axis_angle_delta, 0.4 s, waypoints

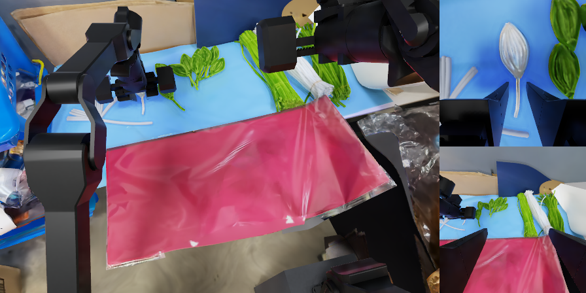R 348 -198 304, 76 1 -65, 1 -100 0, 86. L 547 95 17, 28 1 -96, 1 -100 0, 25. Camera 37 5 581, 49 -12 -86, -22 -98 1

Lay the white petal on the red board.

right rotation: -0.24 -0.49 -0.84 0.1
left position: 0.1 0.0 -0.3; rotation: 0.19 0.82 0.54 0.2; gripper: 2.5
